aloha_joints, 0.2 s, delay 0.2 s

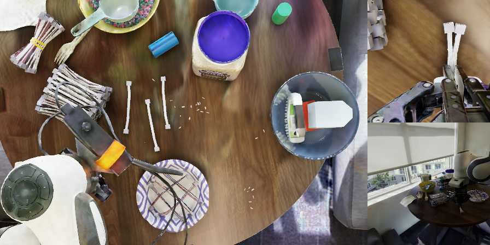R joints -8 9 24 -119 -5 127 -117, 550 151 13, 1 0 -100, -69 -73 -1, 8. Camera 614 -64 852, 5 3 -100, 0 -100 -3
[-0.145, 0.156, 0.427, -2.077, -0.080, 2.215, -2.041, 0.10]

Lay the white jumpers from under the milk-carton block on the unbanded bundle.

[-0.152, 0.087, 0.436, -1.986, -0.039, 2.053, -2.066, 0.00]
